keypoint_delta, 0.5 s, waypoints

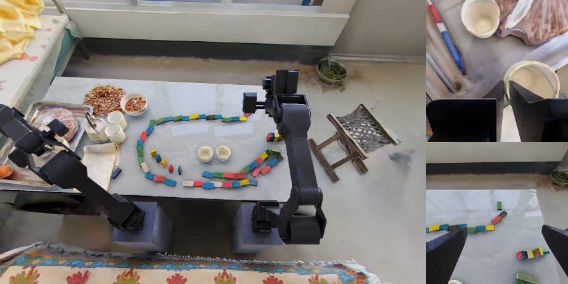R 196 572 495, 1 65 76, 100 0 -2, 86. L -589 740 390, -14 98 17, 60 -5 80, 4. Camera 845, 2 87 50, 100 -2 0

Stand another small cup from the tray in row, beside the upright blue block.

R500500500496500500505500500 L541435470498500497503499505
